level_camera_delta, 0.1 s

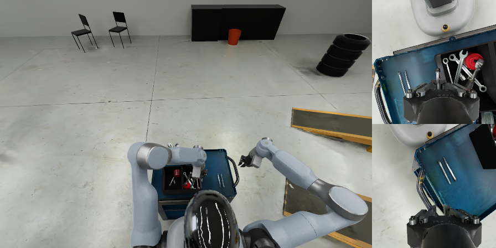R 375 992 505, -20 97 14, -86 -24 44, 17. L 104 1023 430, 17 99 1, -96 16 21, 7. Camera 1158, 0 74 68, 100 1 0

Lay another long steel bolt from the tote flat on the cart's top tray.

R500500500500500500501 L558507503499488495493
